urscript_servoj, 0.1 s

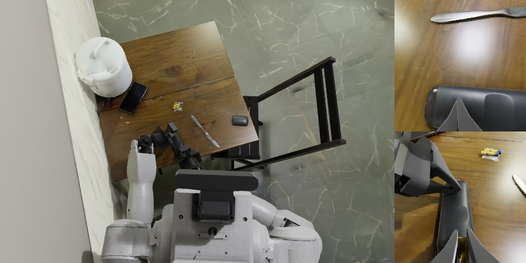R joints -4 -26 62 110 -33 -22 -39, 396 109 57, 77 42 -48, 47 -88 -1, 9. L joints -13 5 4 -108 -38 27 68, 466 163 33, 43 -54 -73, -80 -59 -3, 0. Camera 52 37 1393, 31 1 -95, 3 -100 0
servoj([-0.0695, -0.4549, 1.0870, 1.9276, -0.5763, -0.3787, -0.6738]) # right
rq_move(229) # right
servoj([-0.2291, 0.0881, 0.0772, -1.8930, -0.6616, 0.4663, 1.1894]) # left
rq_move(255) # left

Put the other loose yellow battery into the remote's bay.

servoj([-0.0703, -0.4559, 1.0879, 1.9206, -0.5754, -0.3732, -0.6655]) # right
rq_move(255) # right
servoj([-0.2439, 0.1009, 0.0710, -1.8644, -0.6865, 0.4841, 1.1896]) # left
